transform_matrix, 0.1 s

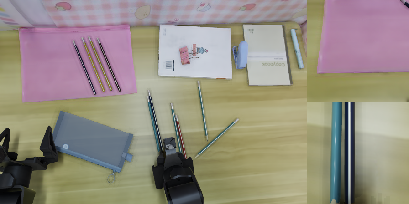R 354 -119 13, 48 8 -87, 16 -99 0, 24. L 439 235 79, 93 0 -37, 0 -100 -1, 99. Camera 403 -47 624, 17 -7 -98, -6 -100 6
right matrix: 0.861 0.157 0.484 0.354 0.134 -0.988 0.081 -0.119 0.491 -0.004 -0.871 0.013; gripper: 0.024
left matrix: 0.371 -0.004 0.929 0.439 -0.011 -1.000 0.000 0.235 0.929 -0.010 -0.371 0.079; gripper: 0.099

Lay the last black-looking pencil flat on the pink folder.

right matrix: 0.861 0.171 0.479 0.353 0.145 -0.985 0.090 -0.112 0.487 -0.008 -0.873 0.013
